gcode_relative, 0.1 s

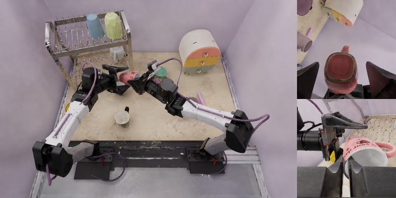R 278 91 327, 61 79 7, 74 -53 -42, 7. L 322 119 296, 70 -63 -35, 49 7 87, 88. Camera -169 15 954, 49 -1 -87, 0 -100 1

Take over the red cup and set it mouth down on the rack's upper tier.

T1 G91 G1 X0.0 Y0.0 Z0.0 A0.0 B0.0 C0.0 S0.0
T2 G91 G1 X1.1 Y0.2 Z-0.3 A0.0 B0.1 C0.2 S89.0
